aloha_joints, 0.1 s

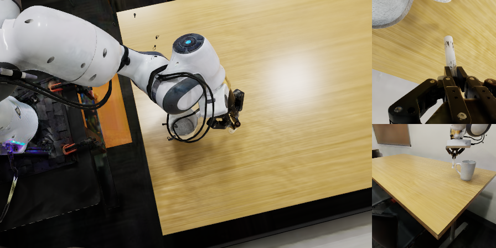R joints -7 24 -9 -118 -47 157 84, 639 -206 133, 27 -41 -87, 85 53 1, 16. Camera 442 -394 1193, 6 21 -98, 96 -28 0
[-0.124, 0.414, -0.162, -2.056, -0.827, 2.749, 1.463, 0.18]

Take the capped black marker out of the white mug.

[-0.100, 0.495, -0.200, -1.999, -0.893, 2.783, 1.517, 0.00]
